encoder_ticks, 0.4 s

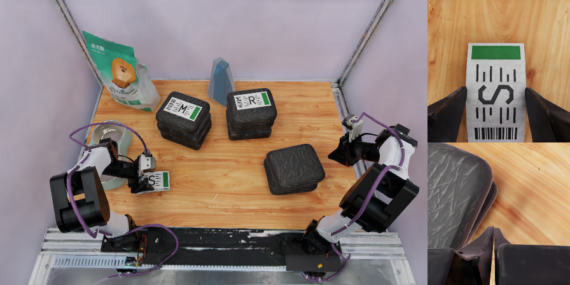R joints -39 90 66 -62 -51 -70, 281 -395 128, 53 56 -63, 60 -78 -19, 0. L joints 16 85 43 -57 49 102, 216 258 49, 11 -75 -65, -99 -14 -1, 68. Camera -156 6 947, 51 2 -86, 2 -100 -1
1601,3069,2801,1348,1471,1256,0,2231,3011,2534,1400,2609,3214,68

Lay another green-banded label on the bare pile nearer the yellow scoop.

1601,3069,2801,1348,1471,1256,0,2029,2858,2507,1539,2597,2890,50
